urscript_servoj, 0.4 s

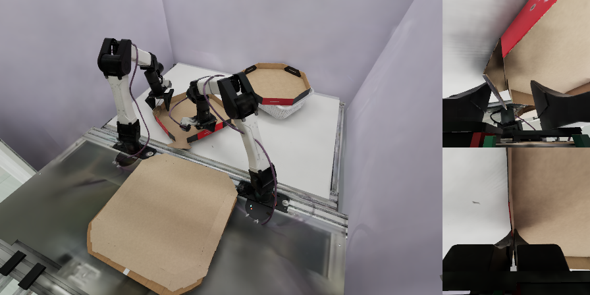R joints 59 124 97 -68 -2 -90, 228 19 27, -7 -5 -100, 51 86 -8, 1. L joints 13 104 68 -57 11 0, 271 335 29, -1 -20 -98, 24 -95 19, 78. Camera -439 -318 735, 61 26 -74, 40 -92 0
servoj([1.0281, 2.1649, 1.6990, -1.1792, -0.0312, -1.5707]) # right
rq_move(252) # right
servoj([0.2282, 1.8187, 1.1857, -0.9875, 0.1886, -0.0040]) # left
rq_move(24) # left

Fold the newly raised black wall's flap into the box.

servoj([1.0613, 2.1637, 1.6629, -1.0892, 0.0059, -1.5369]) # right
rq_move(255) # right
servoj([0.0928, 1.7961, 1.2081, -1.0051, 0.0027, -0.1690]) # left
rq_move(52) # left
